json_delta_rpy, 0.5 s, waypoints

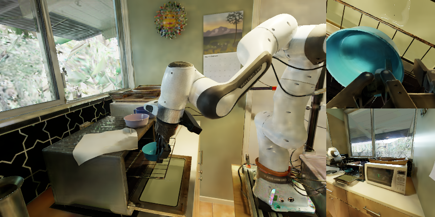R 429 263 185, 29 -9 -95, -49 84 -23, 37. Camera 214 749 498, 35 -91 -24, -93 -35 -5

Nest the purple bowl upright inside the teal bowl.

{"arm": {"position": {"x": -0.1, "y": -13.5, "z": 121.9}, "rotation": {"roll": 2.2, "pitch": -1.9, "yaw": -0.4}, "grip": 0.40}}
